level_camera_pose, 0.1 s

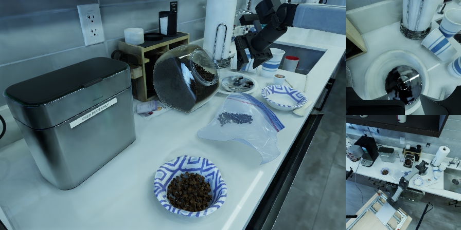R 284 296 790, -26 72 64, 92 0 38, 72. Camera 395, 0 54 84, 100 0 0
R571574448474572564592500538072

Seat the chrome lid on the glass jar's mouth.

R570578451473572564592500539065
